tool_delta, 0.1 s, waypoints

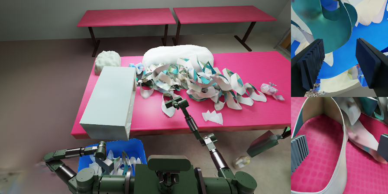R 245 1038 851, 4 64 77, 91 -34 24, 86. L -318 1164 241, -6 91 -40, 83 -18 -53, 40. Camera 1132, -1 76 65, 100 1 0

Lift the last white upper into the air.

R507502504492498489500 L498501502500500500501
